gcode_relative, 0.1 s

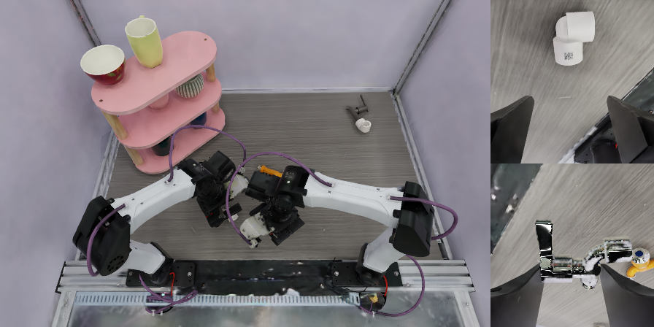R 121 -54 140, -7 13 -99, 77 64 2, 60. L 173 151 92, 9 -20 -97, -88 -47 2, 82. Camera -198 32 991, 52 2 -86, 0 -100 -2

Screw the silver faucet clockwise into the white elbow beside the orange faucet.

T1 G91 G1 X-7.3 Y-1.3 Z7.7 A0.8 B0.7 C-0.3 S18.5
T2 G91 G1 X-1.2 Y-6.6 Z-2.9 A-0.3 B0.2 C-0.1 S80.9
